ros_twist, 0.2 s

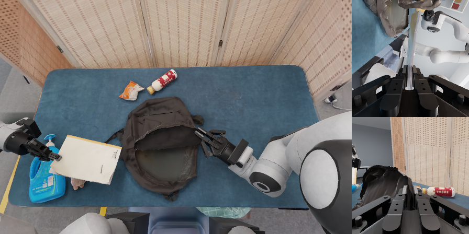R 392 -80 158, 57 82 5, 82 -57 -4, 10. L 266 437 195, -30 -93 -19, 25 -27 93, 7. Camera 149 -22 856, 40 5 -91, 5 -100 -4

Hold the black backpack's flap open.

right_twist: {linear: {x: 0.067, y: 0.018, z: 0.156}, angular: {x: -0.06, y: 0.19, z: 0.01}}
right_gripper: {position: 0.000}
left_twist: {linear: {x: 0.000, y: 0.000, z: 0.000}, angular: {x: 0.00, y: 0.00, z: 0.00}}
left_gripper: {position: 0.000}
